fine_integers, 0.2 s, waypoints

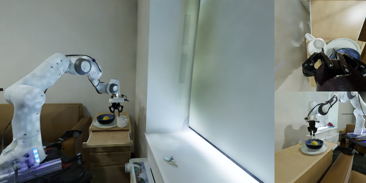R 719 105 111, 2 -3 -100, -70 71 -3, 42. Camera -207 -847 516, 79 60 -13, 61 -79 0
71852,10471,11082,-11875,29055,-569,4240

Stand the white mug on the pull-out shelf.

72504,10433,7988,-11780,28923,-755,4261
